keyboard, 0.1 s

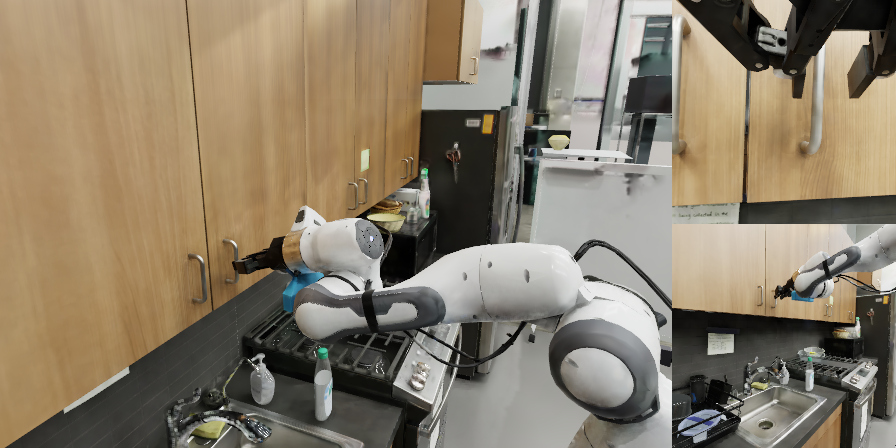R -200 341 886, -75 34 56, 59 -2 80, 38. Camera 951, 0 28 96, 100 0 0

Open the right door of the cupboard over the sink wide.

> a1 w1
